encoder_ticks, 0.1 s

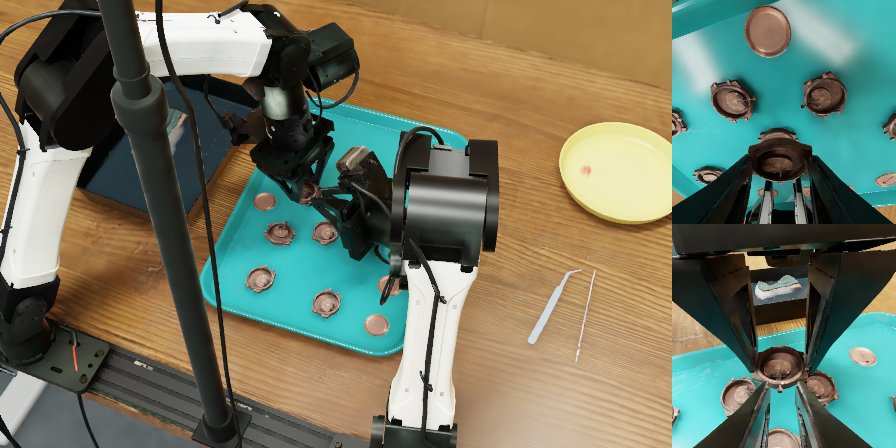R joints 15 114 32 50 -57 -24, 318 -15 67, 23 94 -26, 97 -25 -3, 14. L joints -31 118 91 -61 9 -109, 324 17 76, -6 -16 -99, 97 -24 -2, 37. Camera -343 -303 999, 55 22 -81, 38 -93 0
2217,3340,2417,2620,1398,1774,14,1692,3388,3078,1353,2152,805,37

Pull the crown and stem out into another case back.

2216,3344,2419,2624,1391,1769,0,1691,3388,3077,1354,2152,807,26
